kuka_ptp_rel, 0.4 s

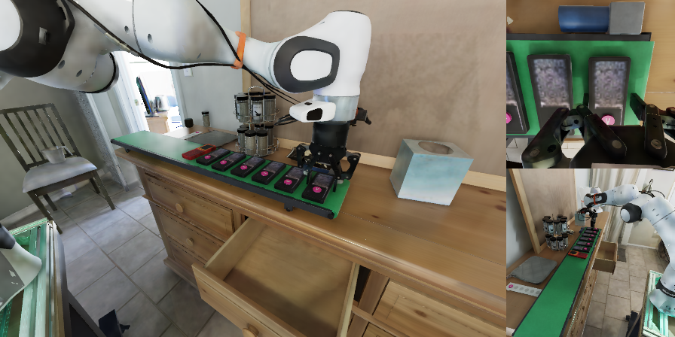R joints -21 54 -20 -55 16 106 129, 661 -411 57, -1 1 -100, 25 -97 -1, 62. Camera 250 -611 335, 59 66 -47, 73 -68 -4

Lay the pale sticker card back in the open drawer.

PTP_REL {A1 1.56, A2 -5.99, A3 -0.35, A4 -5.42, A5 -1.16, A6 -0.37, A7 -3.16}
GRIP(61.5)
